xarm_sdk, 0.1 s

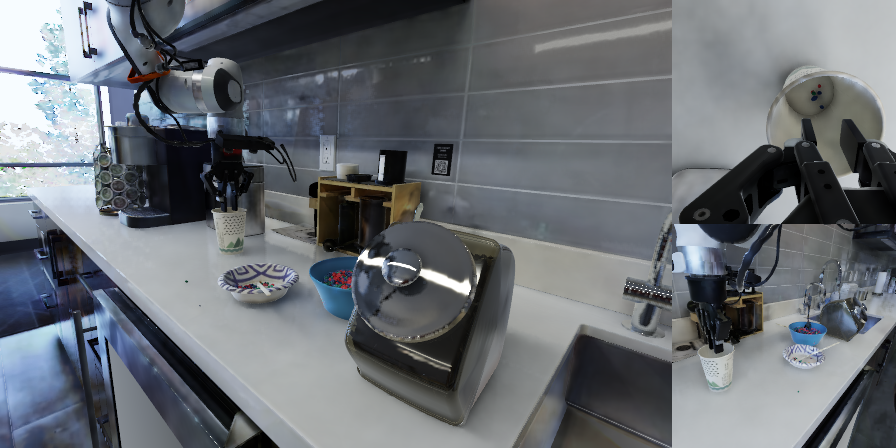R 633 210 122, 0 -1 -100, -95 31 0, 26. Camera -6 -442 280, 86 46 -22, 48 -88 3
arm.set_servo_cartesian([632.7, 210.4, 122.1, 180.0, -0.3, -108.3])
arm.set_gripper_position(248)

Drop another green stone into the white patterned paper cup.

arm.set_servo_cartesian([604.1, 200.4, 152.3, 180.1, -0.1, -108.7])
arm.set_gripper_position(256)
